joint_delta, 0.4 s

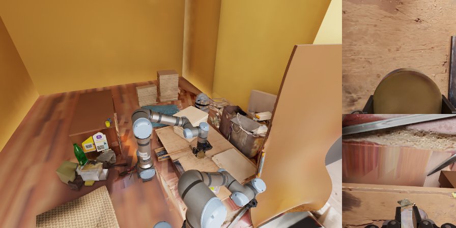R joints -76 -107 -108 -54 113 93, 537 -195 106, -9 37 -92, -98 -20 1, 18. L joints -91 -91 -113 -67 90 83, 461 169 173, 0 0 -100, -99 -10 0, 81. Camera -69 -676 1210, 26 80 -54, 95 -30 0

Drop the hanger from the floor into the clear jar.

R642608523413384703489 L500500500500500500460
